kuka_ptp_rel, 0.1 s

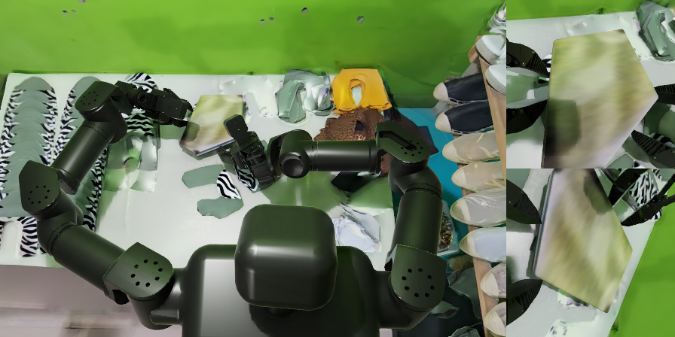R joints -77 -20 98 -104 -110 21 -56, 448 114 42, 55 36 -76, 56 -83 1, 72. L joints -69 60 -77 -82 8 -8 -59, 531 259 54, 18 -45 -87, -90 29 -34, 31. Camera -24 45 1207, 32 1 -95, 1 -100 0

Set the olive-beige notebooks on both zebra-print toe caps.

R: PTP_REL {A1 0.09, A2 -0.63, A3 0.07, A4 -1.10, A5 0.06, A6 -0.05, A7 -0.18}
R: GRIP(66.6)
L: PTP_REL {A1 0.23, A2 1.08, A3 -0.02, A4 -2.32, A5 0.12, A6 1.47, A7 0.41}
L: GRIP(30.8)
